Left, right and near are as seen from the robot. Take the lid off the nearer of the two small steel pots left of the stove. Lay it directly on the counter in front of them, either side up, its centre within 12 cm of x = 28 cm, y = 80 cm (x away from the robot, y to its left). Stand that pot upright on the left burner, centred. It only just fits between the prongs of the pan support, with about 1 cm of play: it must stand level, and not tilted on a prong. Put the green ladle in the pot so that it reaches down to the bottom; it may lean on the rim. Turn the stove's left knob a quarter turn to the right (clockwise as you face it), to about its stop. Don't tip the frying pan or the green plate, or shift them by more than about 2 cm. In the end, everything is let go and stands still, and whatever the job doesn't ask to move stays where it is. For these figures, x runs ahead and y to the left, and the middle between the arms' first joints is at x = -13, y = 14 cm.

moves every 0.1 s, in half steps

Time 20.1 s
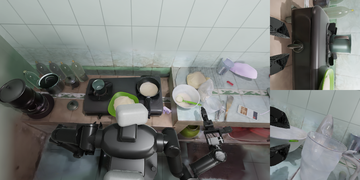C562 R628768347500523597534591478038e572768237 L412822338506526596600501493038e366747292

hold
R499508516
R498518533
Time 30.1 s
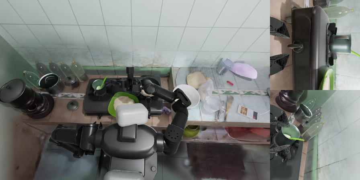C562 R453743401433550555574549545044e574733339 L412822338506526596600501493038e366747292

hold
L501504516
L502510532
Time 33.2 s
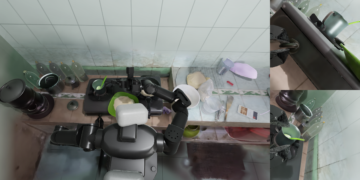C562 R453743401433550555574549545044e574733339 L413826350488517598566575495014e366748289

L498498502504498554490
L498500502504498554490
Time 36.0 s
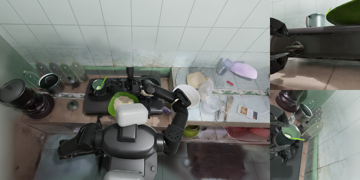C562 R453743401433550555574549545044e574733339 L412824342481498598497600502038e377761268

L494496428498500498509e501480435
L494500446496498499506
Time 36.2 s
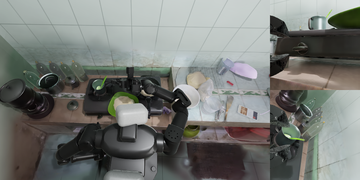C562 R453743401433550555574549545044e574733339 L411824335481499598497600501043e377759262

L495498474
L498500490
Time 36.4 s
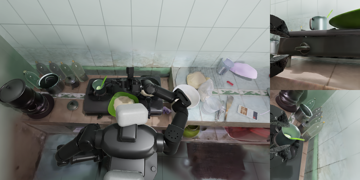C562 R453743401433550555574549545044e574733339 L411824333481499598497600500045e377758261

hold
hold
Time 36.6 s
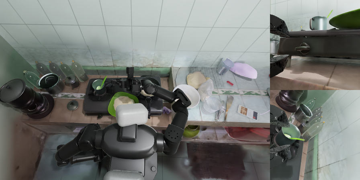C562 R453743401433550555574549545044e574733339 L411824333481499598497600500045e377758261

hold
hold
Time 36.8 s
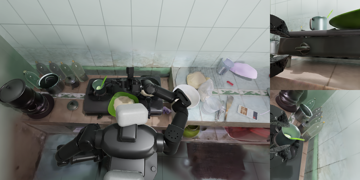C562 R453743401433550555574549545044e574733339 L411824333481499598497600500045e377758261

hold
hold
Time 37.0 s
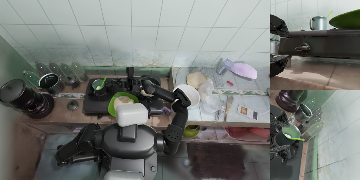C562 R453743401433550555574549545044e574733339 L411824333481499598497600500045e377758261

hold
hold
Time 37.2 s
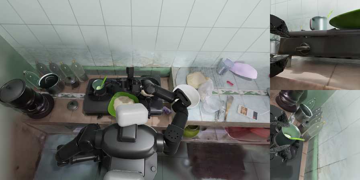C562 R453743401433550555574549545044e574733339 L411824333481499598497600500045e377758261

hold
hold
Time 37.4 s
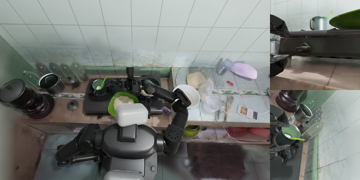C562 R453743401433550555574549545044e574733339 L411824333481499598497600500045e377758261

hold
hold
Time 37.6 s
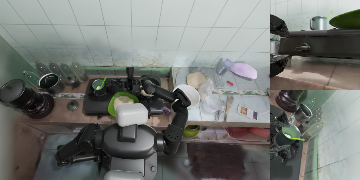C562 R453743401433550555574549545044e574733339 L411824333481499598497600500045e377758261

done
